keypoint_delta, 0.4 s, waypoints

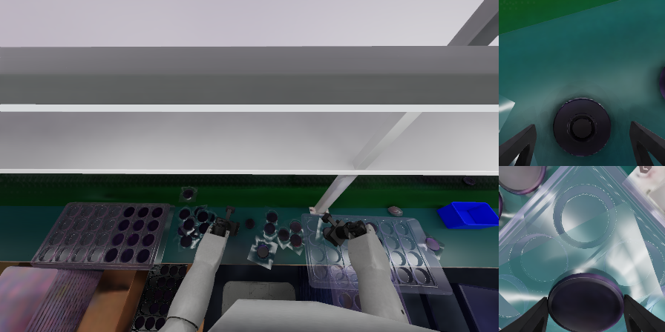R 403 935 221, -20 96 20, 72 0 69, 62. L -114 976 276, 11 91 40, 96 0 -28, 79. Base. Camera 1012, 0 83 56, 100 1 0

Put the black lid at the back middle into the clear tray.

R515507491510501510493500492 L500500500496500501504500498 B500500500
